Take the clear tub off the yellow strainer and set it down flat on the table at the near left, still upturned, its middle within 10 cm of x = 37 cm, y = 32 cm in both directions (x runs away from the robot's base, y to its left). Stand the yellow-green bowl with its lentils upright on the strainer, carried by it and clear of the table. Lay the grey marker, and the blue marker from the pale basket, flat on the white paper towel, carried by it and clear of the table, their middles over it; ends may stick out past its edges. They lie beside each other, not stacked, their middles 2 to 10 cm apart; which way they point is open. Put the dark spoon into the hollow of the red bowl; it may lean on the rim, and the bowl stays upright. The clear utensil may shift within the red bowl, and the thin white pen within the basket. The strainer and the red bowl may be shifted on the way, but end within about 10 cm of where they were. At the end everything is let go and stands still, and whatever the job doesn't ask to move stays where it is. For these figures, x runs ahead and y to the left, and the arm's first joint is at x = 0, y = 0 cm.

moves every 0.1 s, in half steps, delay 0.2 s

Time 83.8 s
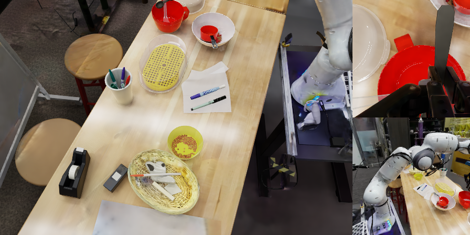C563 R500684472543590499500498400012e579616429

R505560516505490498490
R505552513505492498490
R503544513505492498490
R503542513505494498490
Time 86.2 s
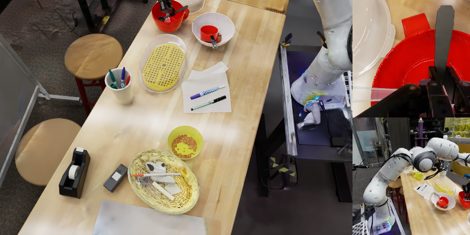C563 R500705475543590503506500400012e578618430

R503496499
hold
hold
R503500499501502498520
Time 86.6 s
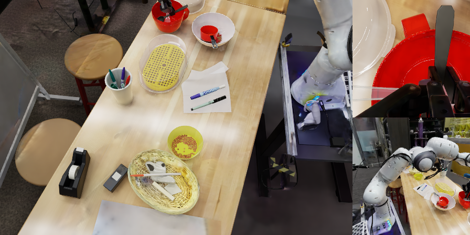C563 R500704475543590503506500400012e578617430

R501500498501502498520
R501500498501500498519
R501498498500500500511
hold
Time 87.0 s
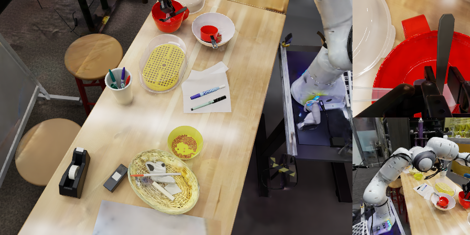C563 R500704475543590503506500400025e578617430

hold
hold
R487454500
R472408497
R469368487500496500500
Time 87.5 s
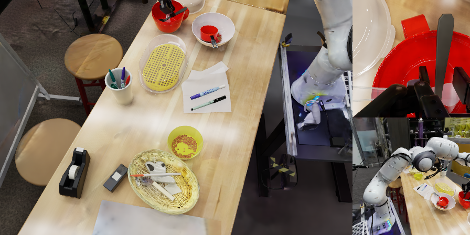C563 R500703475543590503506500400032e578617430

R468346475500488500500
R472378453497476501500
R479414434497466501500
R487446427497462501500
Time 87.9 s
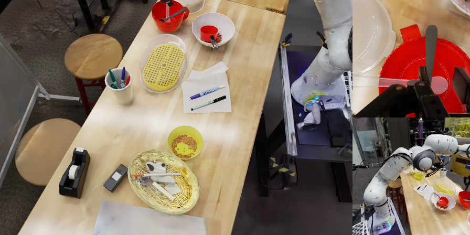C563 R498686472542591504508500400032e578616428

R496470418496460498500
R504486415496458498500
R505494418497458501500
R506500416499458502500
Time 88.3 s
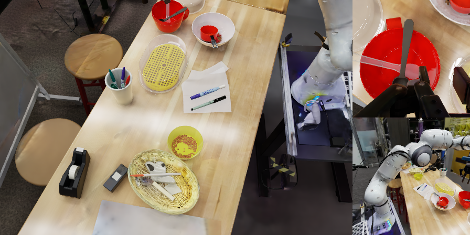C563 R494676460540591509524499403032e580611422

R507502414499458502500
R507502414499458502500
R505502413498458504500
R504502415498458504500
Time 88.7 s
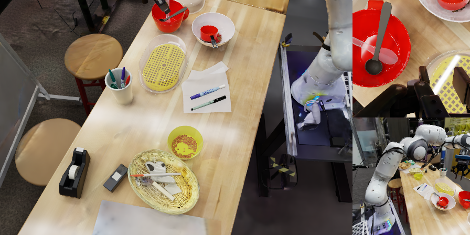C563 R494675446538591515541498409032e584604416

R502502419498458504500
R500502418498458504500
R499502417498458504500
R496502418497458505500
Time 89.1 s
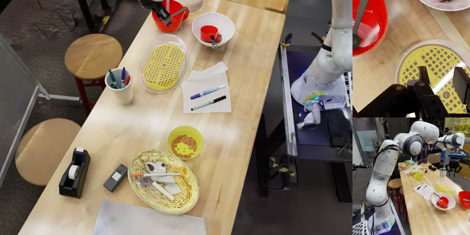C563 R494675431533592521558498418032e589598411

R494500417497458505500
R494500417497458505500
R493498419496458504500
R491498418496458504500
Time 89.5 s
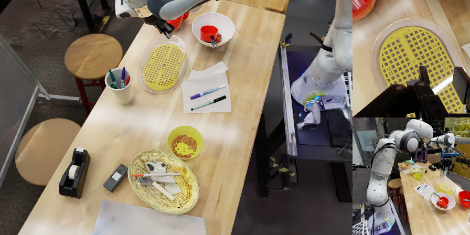C563 R495676416528592527572498431032e593595406

R489498419496458504500
R489498423497460505500
R489498446498470504500
R488498456498474504500
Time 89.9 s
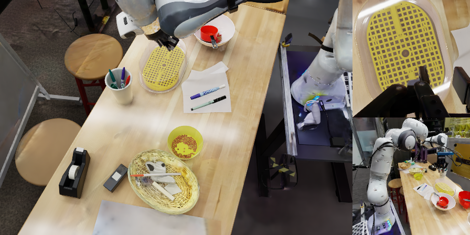C563 R495676402521593530584498446032e596592402

R485498463496476503500
R483498467496478503500
R483498471496480503500
R483498476496482503500
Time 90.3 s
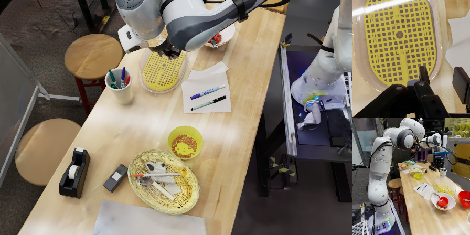C563 R495676393517593532590499456032e598591400

R483496480496484503500
R484496483496486503500
R483496485498488504500
R483496485498488504500
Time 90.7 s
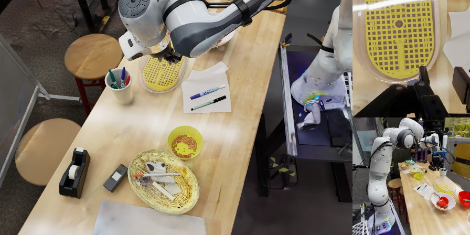C563 R495676389515593533593499462032e598591399

R483496485498488504500
R485496490496490503500
R484496497496492503500
R484496501496494503500
